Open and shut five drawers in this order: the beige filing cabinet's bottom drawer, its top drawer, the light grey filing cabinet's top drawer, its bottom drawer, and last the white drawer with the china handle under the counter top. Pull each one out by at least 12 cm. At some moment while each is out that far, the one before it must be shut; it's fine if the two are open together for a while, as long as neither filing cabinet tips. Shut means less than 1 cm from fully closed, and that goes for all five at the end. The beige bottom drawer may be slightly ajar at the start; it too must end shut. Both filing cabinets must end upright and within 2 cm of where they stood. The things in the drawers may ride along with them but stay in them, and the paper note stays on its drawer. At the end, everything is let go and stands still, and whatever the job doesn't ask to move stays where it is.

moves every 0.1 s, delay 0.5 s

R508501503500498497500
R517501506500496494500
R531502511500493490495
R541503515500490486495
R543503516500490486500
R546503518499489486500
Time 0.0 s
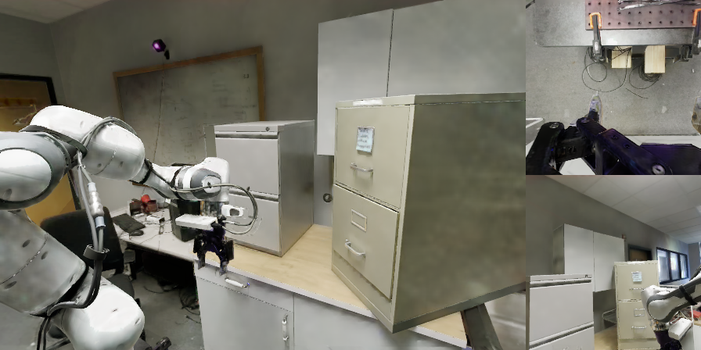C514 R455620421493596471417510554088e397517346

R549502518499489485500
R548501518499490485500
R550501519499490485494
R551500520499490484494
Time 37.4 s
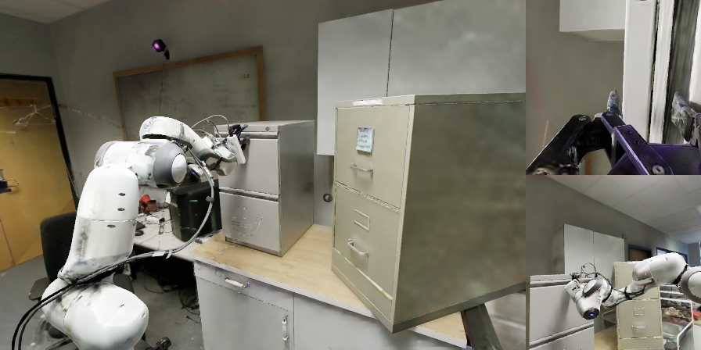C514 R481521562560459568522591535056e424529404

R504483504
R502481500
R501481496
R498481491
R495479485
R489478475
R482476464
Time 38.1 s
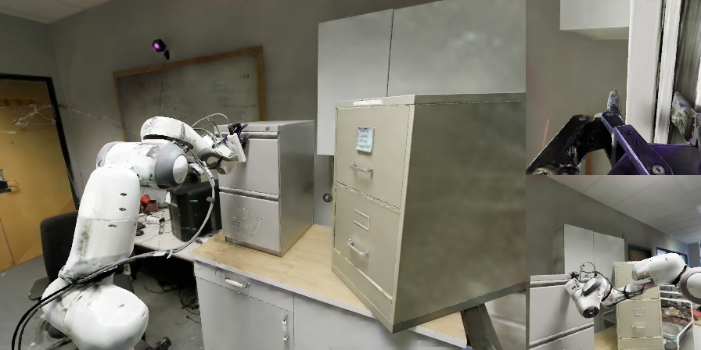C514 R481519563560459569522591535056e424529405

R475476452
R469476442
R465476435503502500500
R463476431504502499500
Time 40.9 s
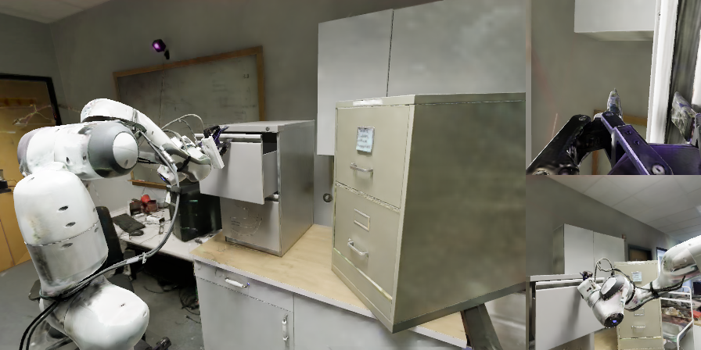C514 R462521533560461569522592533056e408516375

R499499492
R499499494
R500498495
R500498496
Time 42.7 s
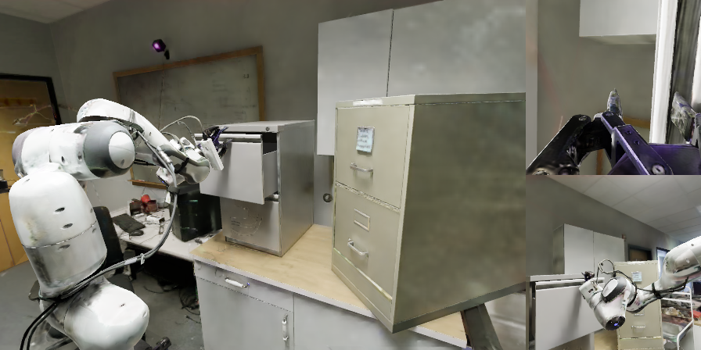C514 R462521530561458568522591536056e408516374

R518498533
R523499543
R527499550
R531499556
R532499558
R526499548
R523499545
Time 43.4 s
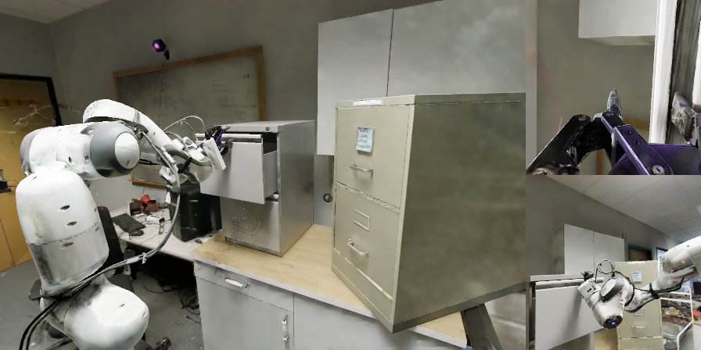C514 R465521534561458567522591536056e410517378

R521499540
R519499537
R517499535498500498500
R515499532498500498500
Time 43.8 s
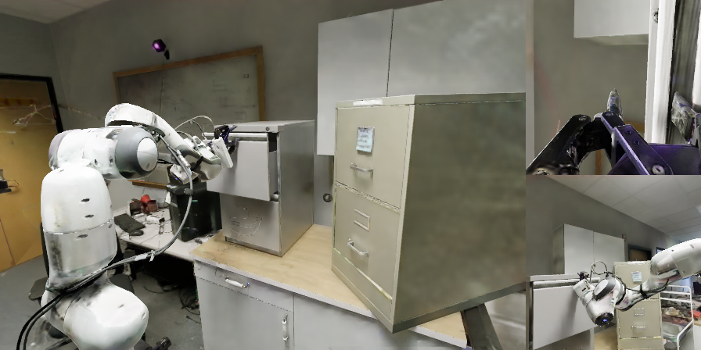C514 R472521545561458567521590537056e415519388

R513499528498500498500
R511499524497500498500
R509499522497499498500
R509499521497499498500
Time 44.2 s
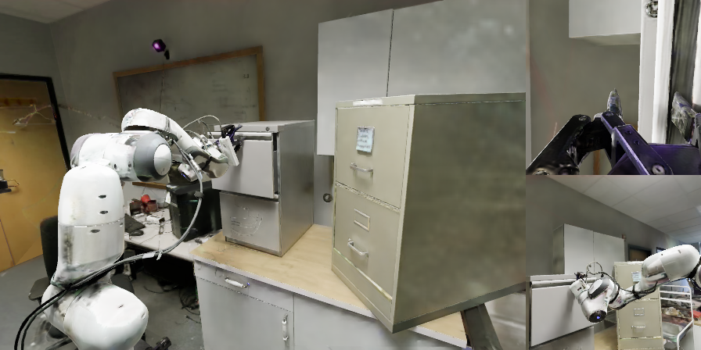C514 R476521552562458567521590537056e419523395

R508500521
R508500520
R507500519
R506500517
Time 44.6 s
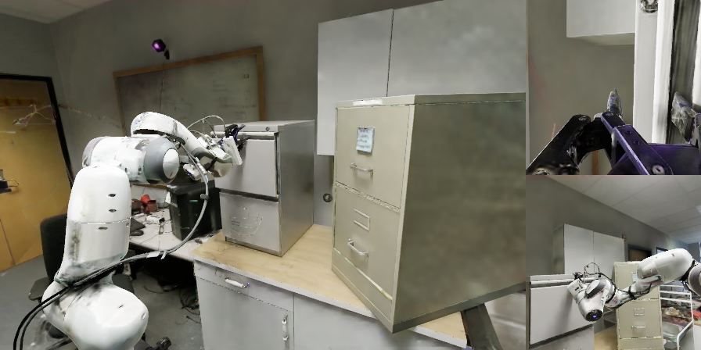C514 R479521556561458567521590538056e421525399

R504500515
R503500513
R503500512
R502500511
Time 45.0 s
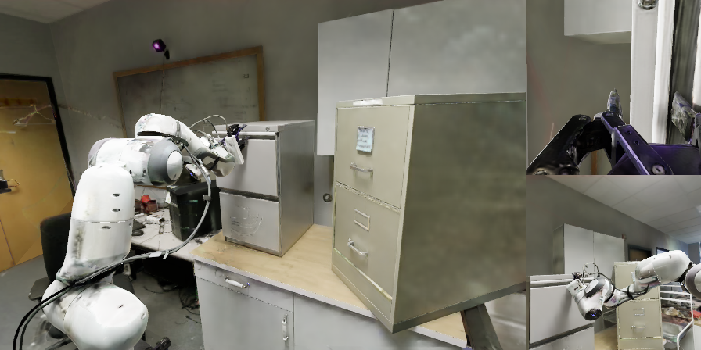C514 R480521559561458567521590537056e422526401

R502500510
R501500508
R499500505
R498500503
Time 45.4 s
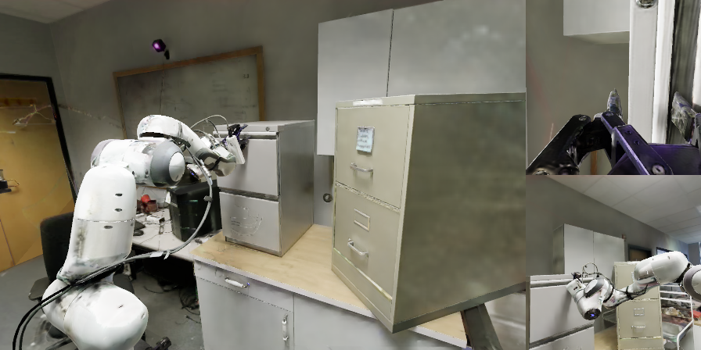C514 R481521560561458567521590537056e423527402

R497500501
R497500500
R497500499
R497500499
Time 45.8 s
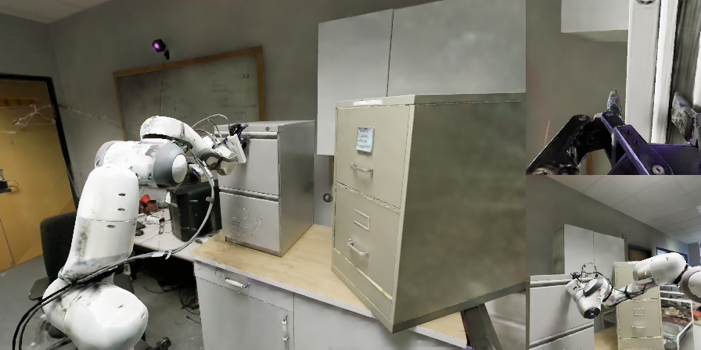C514 R482521562560458568522591535056e424528404

R498500499
R499499498
R500499497
R500499497
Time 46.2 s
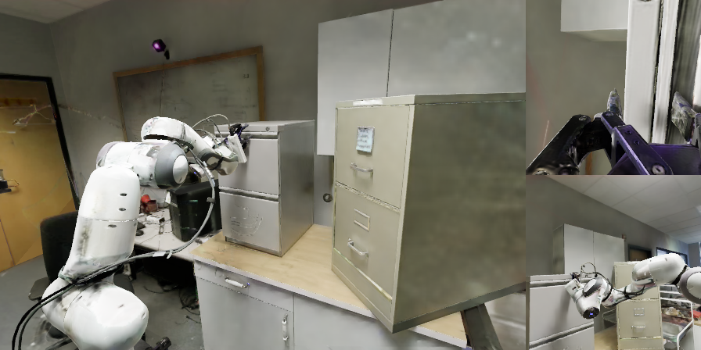C514 R482521563560458568523591535056e424529404

R500499497
R497501493
R494503488
R489505479
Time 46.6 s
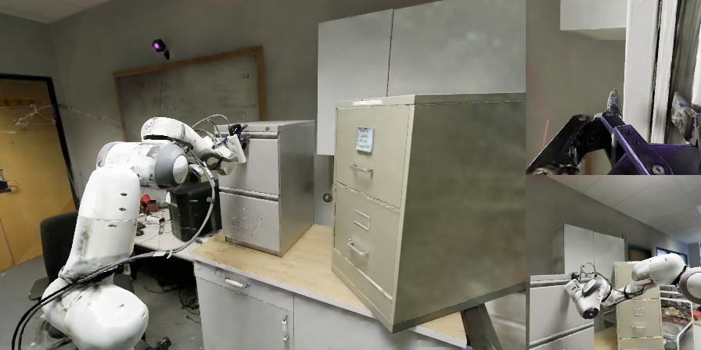C514 R481521563560459568523591535056e424528404

R483508469
R478512459
R474516450
R474517448502502501500
R478527453502502501500
R484537459502503501500
R489543465502503502500
R493548473502503502500
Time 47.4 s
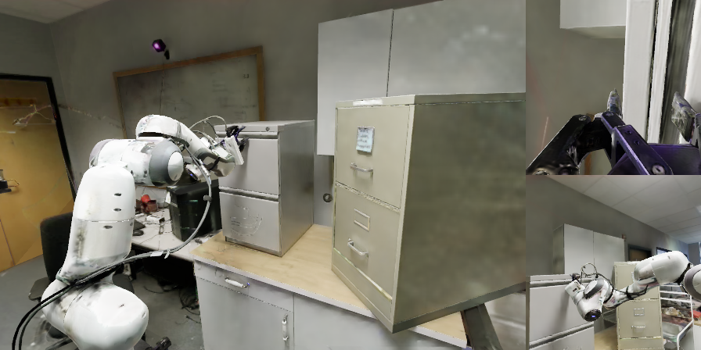C514 R477523558559459569522591535056e421526400

R495549478502503502500
R495547482502503501500
R496548485502503501500
R496549488503503501500
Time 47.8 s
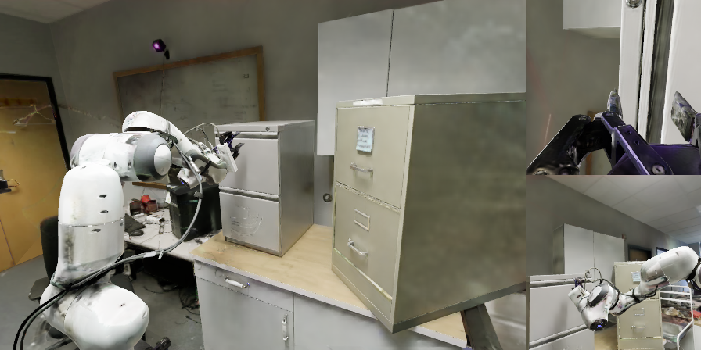C514 R472532550560459569522591535056e418522394

R497548490503503501500
R497548491503503500500
R497548491502503500500
R496547491502502500500
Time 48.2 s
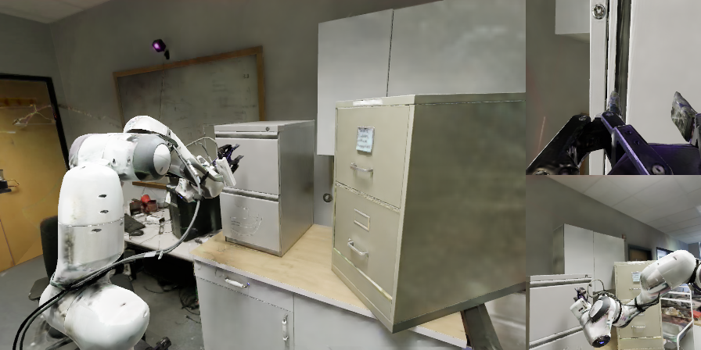C514 R471548547562460568522591534056e418523396

R496547491503502500500
R496546491503502500500
R496545491503502500500
R496545492503501500500e499515521
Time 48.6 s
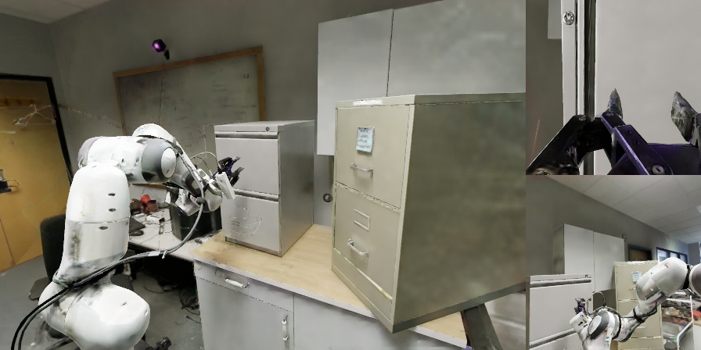C514 R471561546564460566522591534056e419526400

R496546492503501500500e499516522
R497544492503502500500
R502542498503502500500
R509540505503503500500
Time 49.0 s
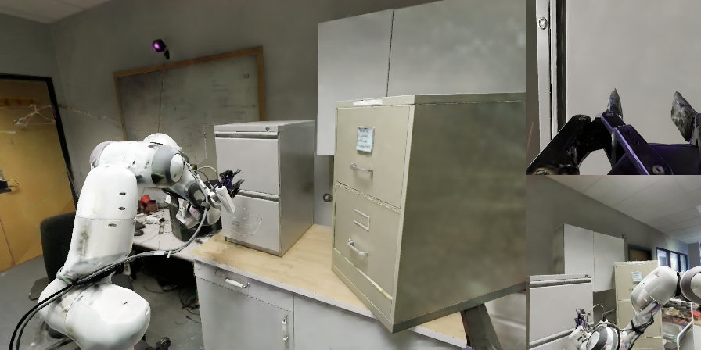C514 R471575546565461565522592534056e421530407

R511531509503502500500
R516519518503502499500
R516508523503501499500
R516502524503501499500e499521519
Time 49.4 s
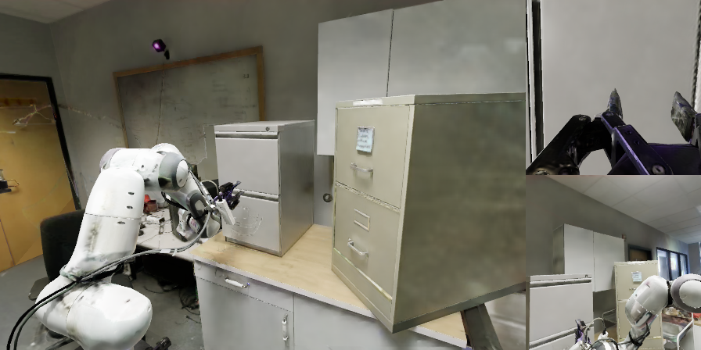C514 R470590546566461565521592534056e422535414

R513500520e497516515
R510500518
R508500515
R507500511
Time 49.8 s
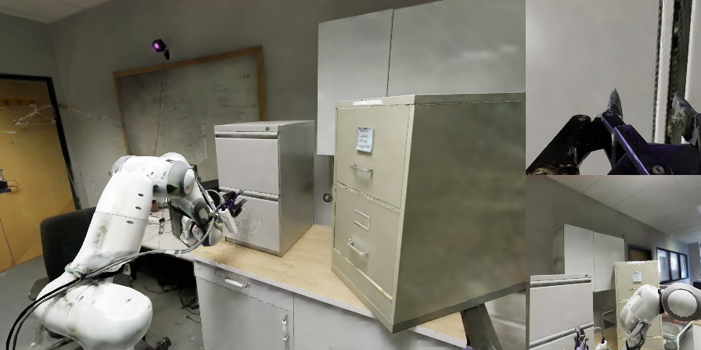C514 R474598550567461563522592534056e423542420

R508501509
R507501508
R507501507e495506506
R507501507e494506506
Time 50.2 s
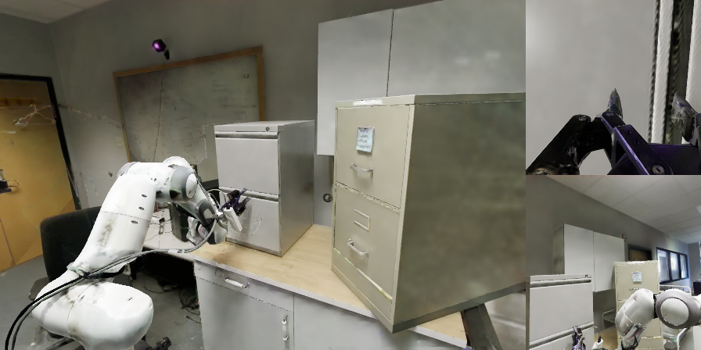C514 R477598556566459563523591535056e423546424

R506500507
R506501506
R506502503501502502500
R506503500501502503500
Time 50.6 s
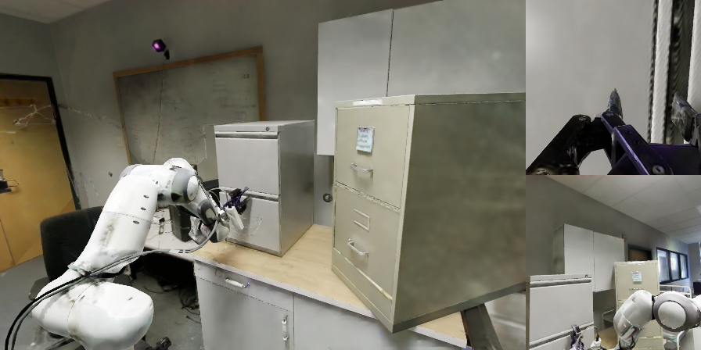C514 R479597559566459563523591535056e423548425

R505504498501502503500
R505504497501502503500
R505503497501502503500
R505503497501502502500
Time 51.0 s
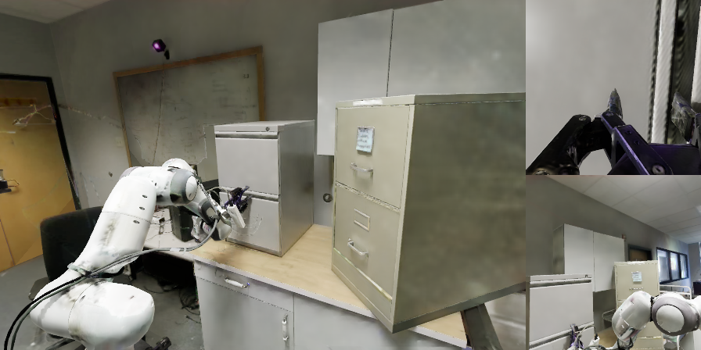C514 R479597561565458564524591535056e422549426

R503503497
R502502498
R501501498
hold
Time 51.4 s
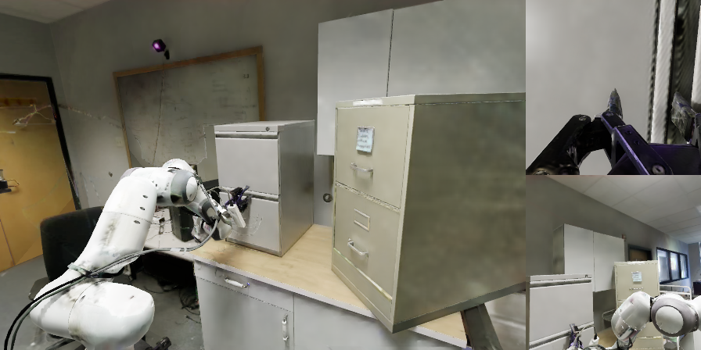C514 R480597562566459563523591535056e422549427

hold
hold
R502496501
R503491503
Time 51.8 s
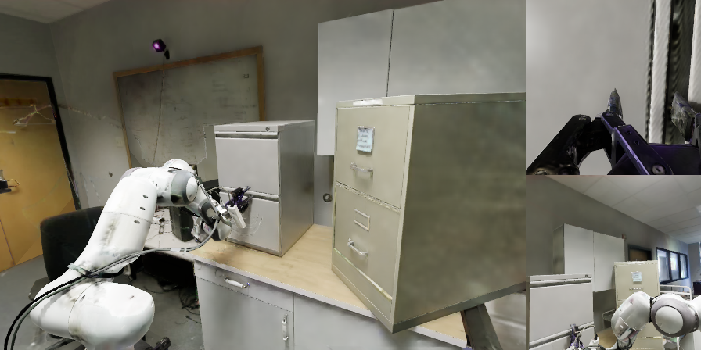C514 R480597561567459562522591535056e422550427

R503487504
R502485505
R500484502
R498482499
R495480494e491484489
R492478489e489479486
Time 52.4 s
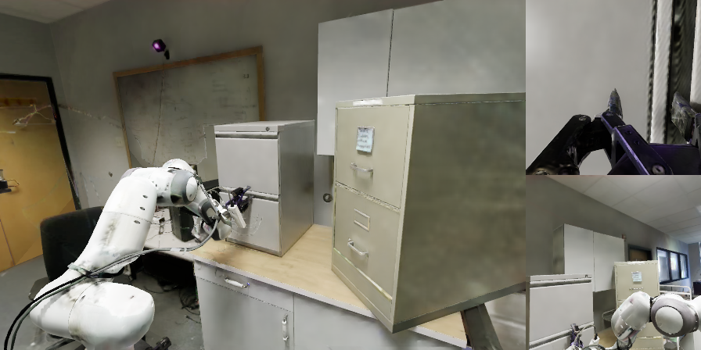C514 R481596561567459562523590536056e422550427

R485477478
R478476468
R472476456
R466475448
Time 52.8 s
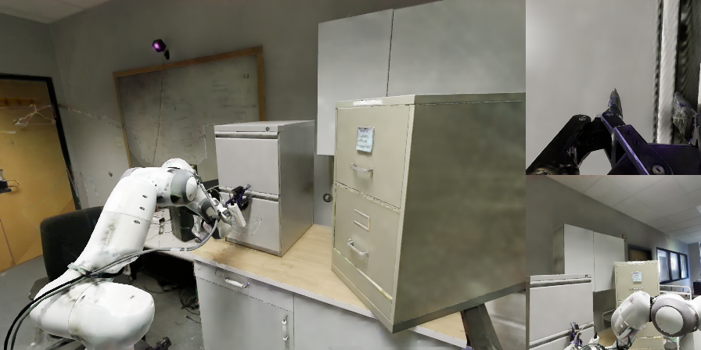C514 R481595562567459561522591536056e422549426

R463475443
R461475440502499498500
R461475438502499498500
R460475438502499497500
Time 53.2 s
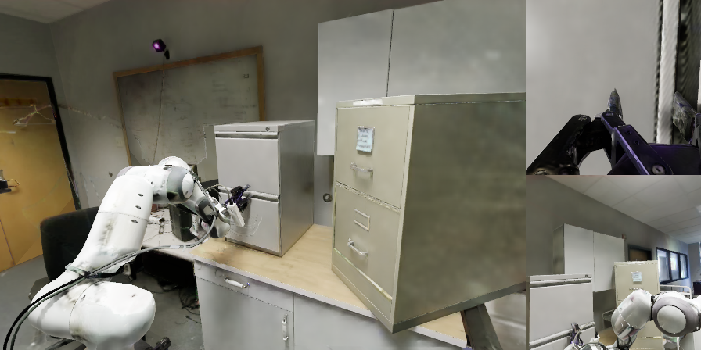C514 R479595559568461562521592534056e419546424

R460475438502499497500
R461475439502499497500
R464475443502499497500
R466475448503499497500
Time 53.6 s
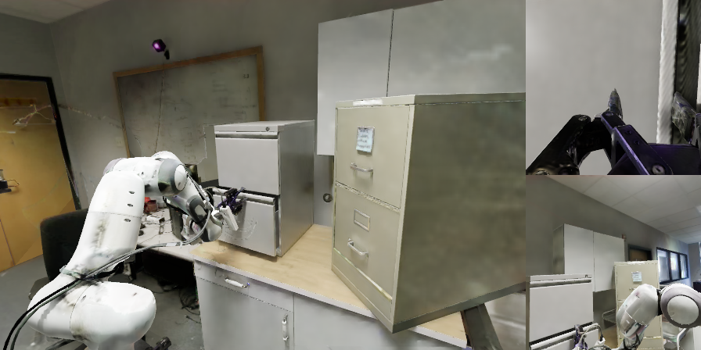C514 R471595546569462562520592534056e416538418

R476479463503499497500
R484483476503499496500
R491487487503499496500
R495490493503499497500
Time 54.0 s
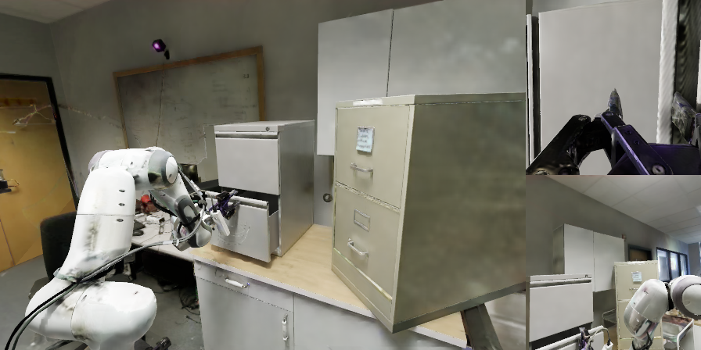C514 R465595535569463562520592533056e413533412

R496492495503499497500
R497494497503499497500
R497497498502499496500
R497500499502499497500
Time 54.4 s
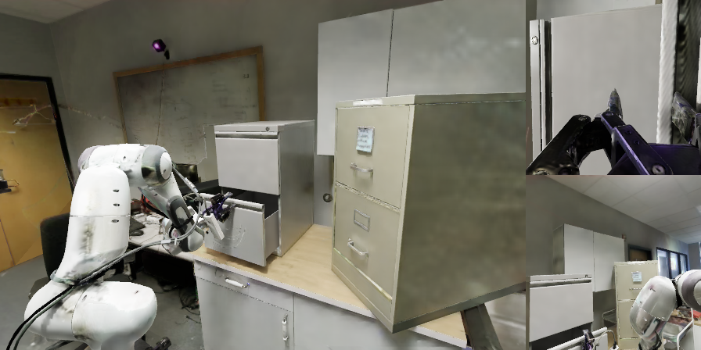C514 R462595530569463562520592533056e412530409

R497503500501499497500
R497504502501499497500
R497502502501498497500
R497499502501498498500
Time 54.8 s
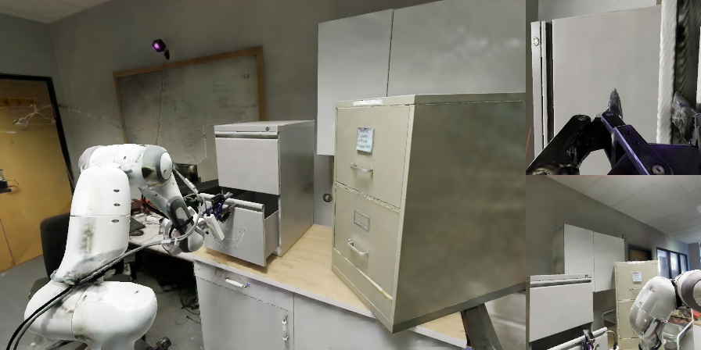C514 R462595530569462562520592534056e412530409

R496498501
R496498501
R496498501
R496498501
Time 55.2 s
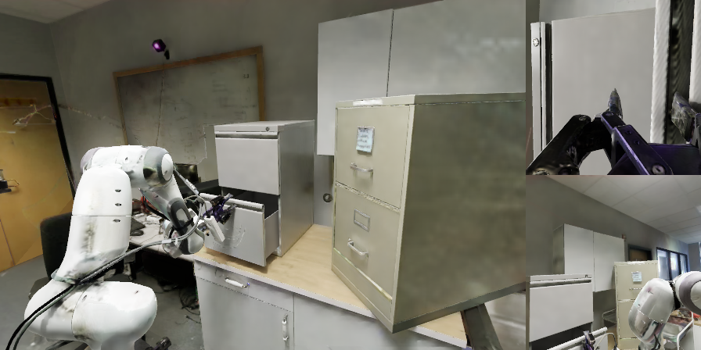C514 R462597530569461561521591535056e412531411

R496498501
R497498500
R499499499
R500499498
R500499498
R500500498
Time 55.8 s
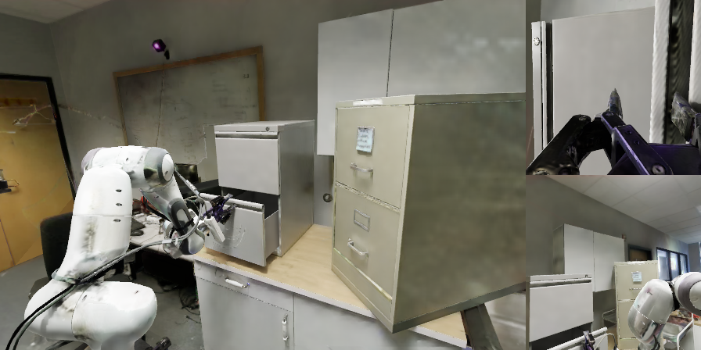C514 R461597530568460562521591535056e412532411

R500500498
R500500498
hold
hold
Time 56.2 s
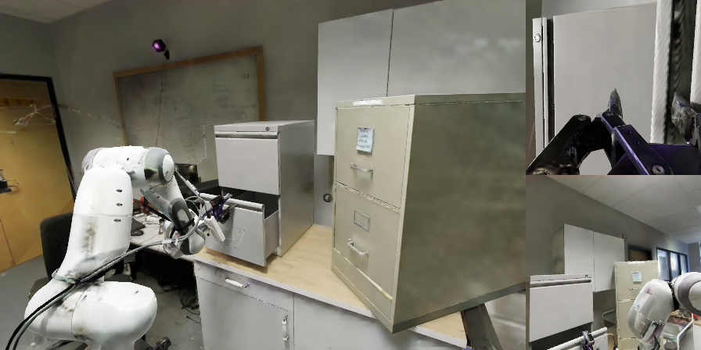C514 R461597530567460562522591536056e412532411

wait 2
R503499505
R507499511
R513498521
R519498531
R525500542
R531500552
R534500557
